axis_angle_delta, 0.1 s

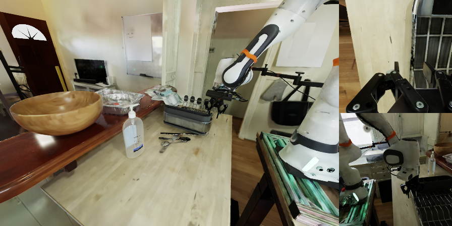R 401 -163 116, 1 1 -100, 100 -8 1, 46. Camera 395 611 464, 34 -84 -43, -92 -40 4

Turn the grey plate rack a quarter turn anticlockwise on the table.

position: 0.1 0.0 -1.2; rotation: -0.54 0.39 0.75 0.9; gripper: 4.6
